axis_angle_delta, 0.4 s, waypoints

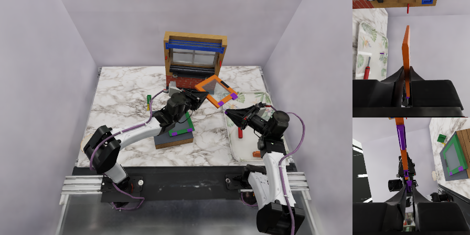R 239 -191 278, 72 69 -8, -14 4 -99, 9. L 330 -93 286, 79 -60 -11, 6 -10 99, 10. Camera -167 47 949, 50 -1 -87, -2 -100 0

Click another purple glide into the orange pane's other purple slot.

right position: 0.5 0.5 0.6; rotation: -0.13 -0.65 -0.75 0.5; gripper: 0.0
left gripper: 0.0
